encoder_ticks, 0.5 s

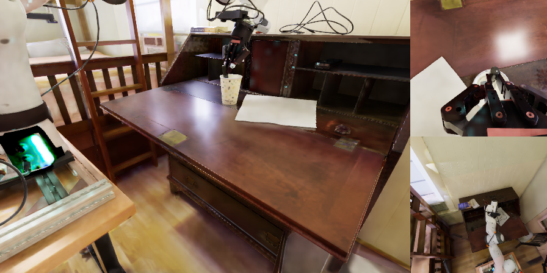R joints 12 57 -52 -61 36 78 -16, 618 -167 137, -41 13 -90, 26 96 2, 18. Camera -34 -640 281, 65 59 -48, 67 -74 -1
2189,2696,1462,1350,2462,2934,1865,18

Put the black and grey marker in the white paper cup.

2187,2705,1464,1357,2462,2943,1872,0
